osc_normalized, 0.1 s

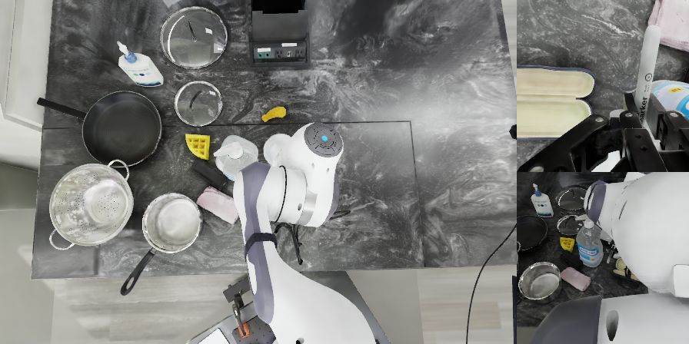R 491 -216 170, -2 26 -97, 69 70 17, 10. Camera 453 -150 957, 12 -7 -99, -52 -85 0

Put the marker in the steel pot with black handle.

[-0.019, 0.087, 0.009, -0.026, -0.005, -0.025, 1.00]
